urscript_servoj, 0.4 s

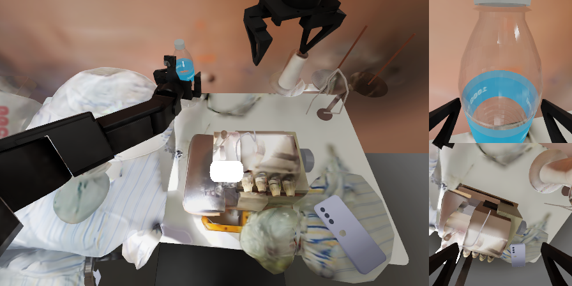R joints -103 28 103 -107 -113 -56 72, 541 -100 348, 3 1 -100, 33 -94 0, 99. L joints 43 -25 -73 71 63 31 13, 727 124 142, 96 -22 -14, -22 -97 2, 99. Torso joints 40. Base. Camera 215 25 577, 49 0 -87, 0 -100 0
servoj([-1.7974, 0.4865, 1.7892, -1.8588, -1.9698, -0.9820, 1.2505]) # right
rq_move(3) # right
servoj([0.7565, -0.4354, -1.2703, 1.2420, 1.1037, 0.5373, 0.2189]) # left
rq_move(3) # left
set_torso([0.040])
set_base([0.000, 0.000, 0.0000])

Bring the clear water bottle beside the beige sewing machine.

rq_move(0) # right
servoj([0.7612, -0.4332, -1.2703, 1.2403, 1.1002, 0.5373, 0.2189]) # left
rq_move(8) # left
set_base([0.000, 0.000, 0.0004])
